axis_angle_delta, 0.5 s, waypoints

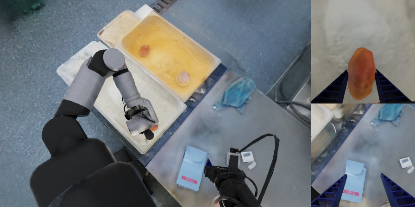R 394 -150 244, 35 42 -84, 77 -64 0, 75. L 236 281 52, 5 53 -85, 100 -8 0, 55. Camera 202 19 958, 16 24 -96, 83 -55 0

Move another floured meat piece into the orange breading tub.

right position: 0.0 0.0 0.0; gripper: 7.5
left position: 1.0 0.7 4.8; rotation: 0.03 0.06 -1.00 2.3; gripper: 5.1
